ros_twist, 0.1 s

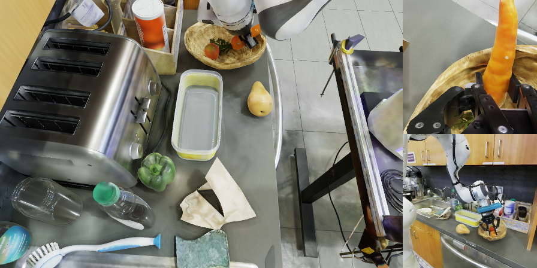R 411 -241 56, -24 -47 -85, -58 77 -26, 34. Camera 497 376 607, 3 -46 -89, -100 -7 0

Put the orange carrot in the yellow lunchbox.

twist: {linear: {x: 0.000, y: 0.012, z: 0.108}, angular: {x: 0.00, y: 0.00, z: 0.00}}
gripper: {position: 0.000}
